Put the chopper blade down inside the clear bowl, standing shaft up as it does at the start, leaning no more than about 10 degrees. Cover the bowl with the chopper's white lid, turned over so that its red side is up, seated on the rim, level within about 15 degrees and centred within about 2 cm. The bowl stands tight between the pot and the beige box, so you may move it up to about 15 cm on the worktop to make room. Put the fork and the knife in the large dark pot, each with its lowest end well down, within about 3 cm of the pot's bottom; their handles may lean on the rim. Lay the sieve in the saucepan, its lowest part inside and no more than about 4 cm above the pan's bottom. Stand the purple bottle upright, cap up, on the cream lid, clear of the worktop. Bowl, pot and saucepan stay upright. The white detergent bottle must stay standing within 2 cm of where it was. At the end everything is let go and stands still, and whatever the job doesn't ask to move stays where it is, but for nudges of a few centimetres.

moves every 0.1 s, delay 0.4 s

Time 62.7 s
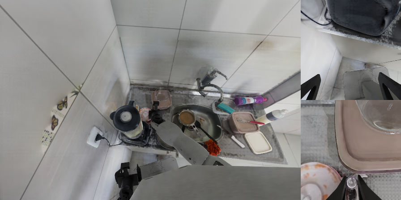C560 R509713348495571571600507501018e583650230 L471696248492576564599499513090e483609114 E485561

hold
R502489494
R503480487
R502467485501497500500
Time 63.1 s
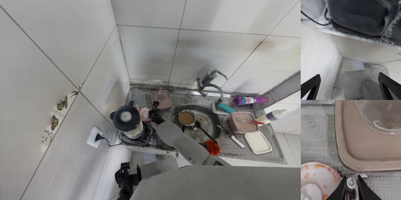C560 R509713348495571571600507501018e583650230 L471696248492576564599499513090e483609114 E485561

R503462487500495498500e502499476
R504453495500495497500e496499479
R499448497500496499500
R492443502500494500500
R498441512501495499500e487500501
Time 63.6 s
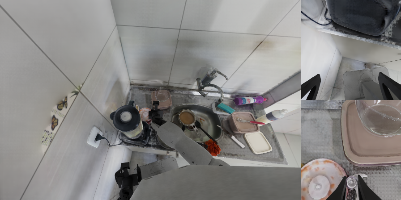C560 R510704344493570571600506504018e585650226 L471696248492576564599499513090e483609114 E485561

R505456525502497499500e485500508
R509471531501499500500
R505481530500497500500
R512487533
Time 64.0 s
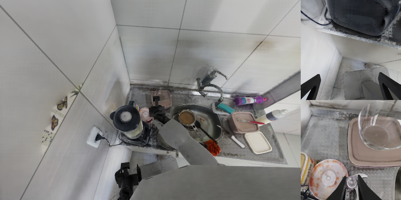C560 R510685343490571569599502512018e584650223 L471696248492576564599499513090e483609114 E485561

R517491538501499499500
R516494537
R510496524
R510495524500498499500
